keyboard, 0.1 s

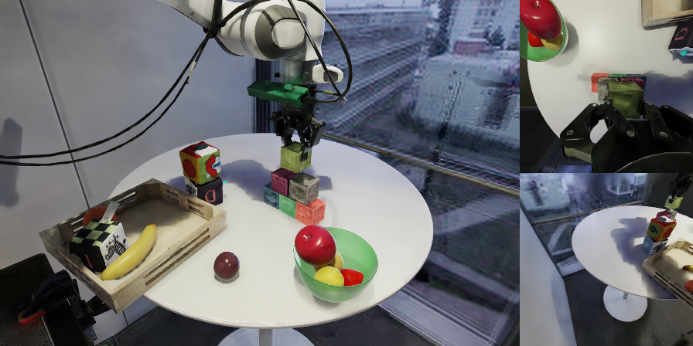R 85 310 665, 0 100 -1, -71 1 71, 46. Camera 483, 0 48 88, 100 0 0

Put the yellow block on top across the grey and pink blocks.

> x40
